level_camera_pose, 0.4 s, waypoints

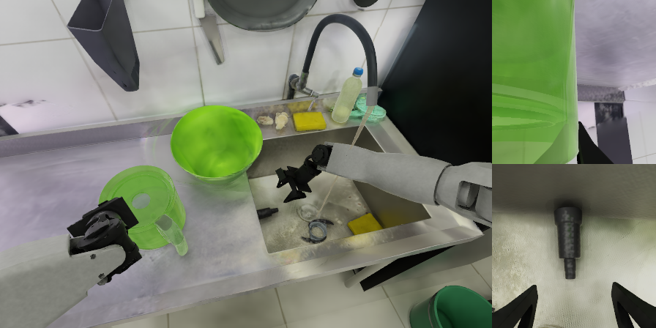R 145 767 463, -55 82 -16, -29 0 96, 62. L -314 501 244, -54 63 56, -74 -4 -67, 7. Base. Head -12 52. Camera 652, 1 79 61, 100 -1 0
R536692366445582484471500596062 L421625311446563556426496433007 B500500500 E500500

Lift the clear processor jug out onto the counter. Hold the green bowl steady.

R535697364445582482469500595064 L422626310447564555426495433022
